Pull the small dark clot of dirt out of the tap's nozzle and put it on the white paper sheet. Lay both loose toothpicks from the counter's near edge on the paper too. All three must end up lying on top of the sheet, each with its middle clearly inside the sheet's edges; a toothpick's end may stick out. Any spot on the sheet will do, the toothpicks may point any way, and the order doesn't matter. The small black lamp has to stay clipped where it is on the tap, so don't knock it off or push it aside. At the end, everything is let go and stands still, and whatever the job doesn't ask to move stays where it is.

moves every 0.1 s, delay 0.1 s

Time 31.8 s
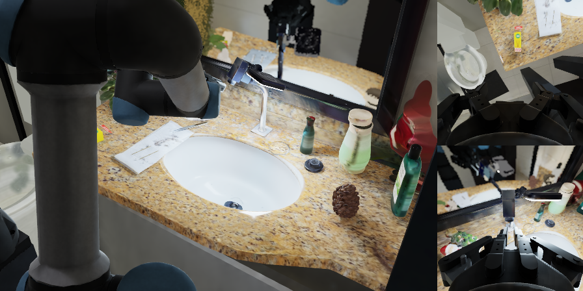C539 R497670513569559543553500415013 L381655506500600500561500421085

R504504505
R504503505
R504503505
R504502505
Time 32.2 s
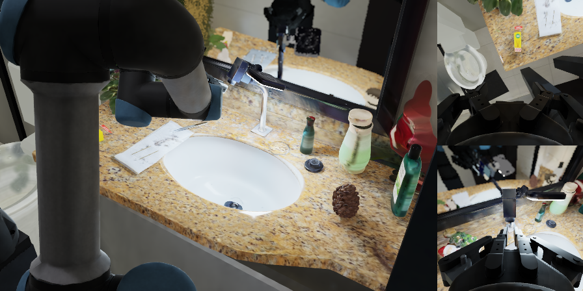C539 R498671514568559543553500415013 L381655506500600500561500421085

R504502505
R504502504
R503502504
R503501504
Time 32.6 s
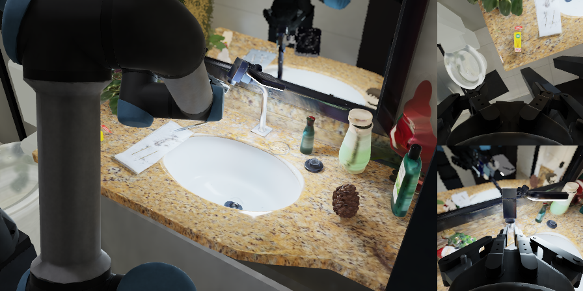C539 R499672514568559543553500415013 L381655506500600500561500421085

R503501504
R503501504
R503501503
R502501503
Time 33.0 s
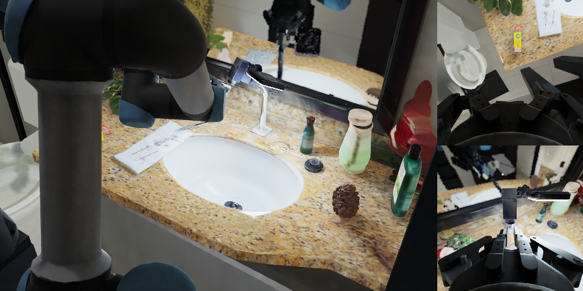C539 R500672515568559543553500415013 L381655506500600500561500421085

R502501503
R502501504
R503501504
R502501504
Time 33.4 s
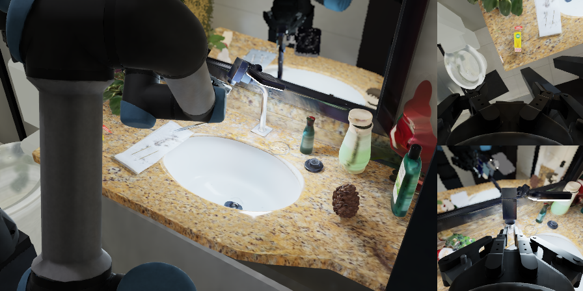C539 R501673515568559543553500415013 L381655506500600500561500421085

R502500503
R501500502
R501499502
R500499502
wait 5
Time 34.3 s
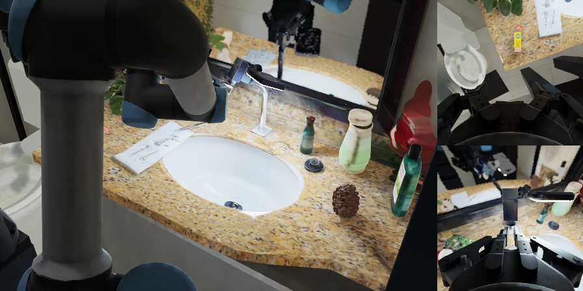C539 R501673516568559543554500416013 L381655506500600500561500421085

hold
R500500500500500500487
R500500499500500500487
R500500499500500500487
hold
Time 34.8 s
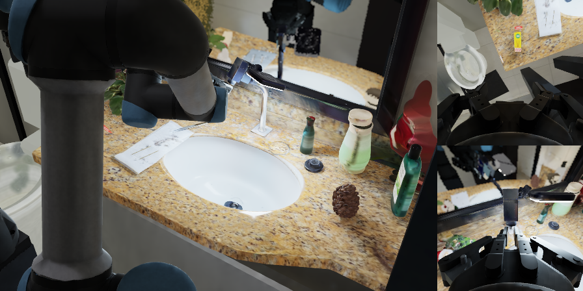C539 R501673516568559543554500416007 L381655506500600500561500421085

R500500499500500500493
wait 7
R499501500
R498502499
R497503499
R497504498
R496505498
